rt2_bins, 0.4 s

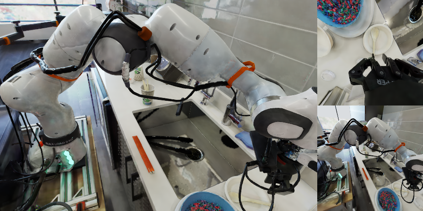R 609 -437 279, 2 -1 -100, 57 82 0, 36. Camera 125 -607 806, 33 75 -57, 93 -37 5

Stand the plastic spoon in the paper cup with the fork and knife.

0 127 128 129 128 128 128 151
